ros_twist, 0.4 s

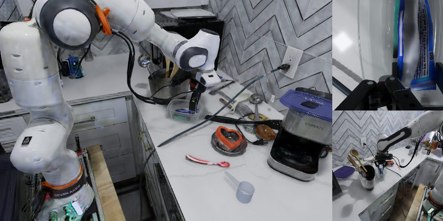R 552 55 52, -6 8 -100, 73 69 1, 45. Camera 107 -559 574, 37 73 -57, 89 -45 -1

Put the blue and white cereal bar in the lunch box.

twist: {linear: {x: -0.002, y: 0.000, z: -0.010}, angular: {x: 0.00, y: 0.00, z: 0.00}}
gripper: {position: 0.005}
